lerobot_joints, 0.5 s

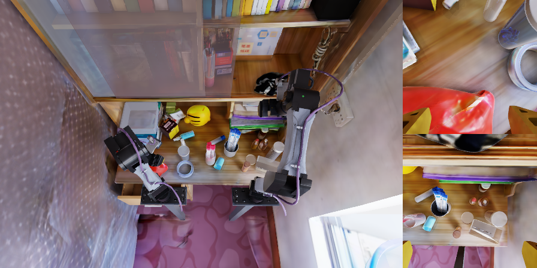R joints -13 77 97 -84 -6 -12, 271 -255 478, 45 0 -89, 1 -100 0, 93. L joints 39 101 30 -17 30 69, 217 281 124, 34 -37 -86, -53 -84 15, 63. Camera -195 22 1166, 46 2 -89, 1 -100 -1
{"right_j1.pos": -12.7, "right_j2.pos": 76.9, "right_j3.pos": 97.5, "right_j4.pos": -84.4, "right_j5.pos": -5.5, "right_j6.pos": -11.9, "right_grip.pos": 100, "left_j1.pos": 38.8, "left_j2.pos": 100.6, "left_j3.pos": 29.5, "left_j4.pos": -16.8, "left_j5.pos": 30.1, "left_j6.pos": 68.8, "left_grip.pos": 68}

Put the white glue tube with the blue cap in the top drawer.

{"right_j1.pos": -12.7, "right_j2.pos": 76.9, "right_j3.pos": 97.5, "right_j4.pos": -84.4, "right_j5.pos": -5.5, "right_j6.pos": -11.9, "right_grip.pos": 100, "left_j1.pos": 21.7, "left_j2.pos": 100.7, "left_j3.pos": 35.5, "left_j4.pos": -15.4, "left_j5.pos": 30.6, "left_j6.pos": 53.9, "left_grip.pos": 68}
